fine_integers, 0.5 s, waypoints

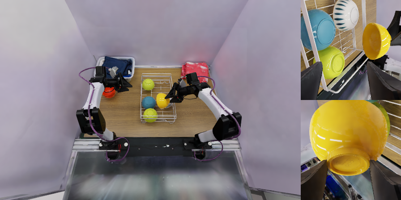R 263 -89 217, 17 77 -61, -10 -60 -79, 52. L 342 188 244, 38 -80 -46, -7 -52 85, 56. Camera -165 49 952, 49 -1 -87, -1 -100 1
26317,-8864,21697,-22238,2096,-1340,5232,34185,18827,24430,20727,1530,4513,5600

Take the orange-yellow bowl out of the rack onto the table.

29549,-6516,24834,-17667,1577,-1526,1100,32674,11921,28391,16915,977,1569,5626
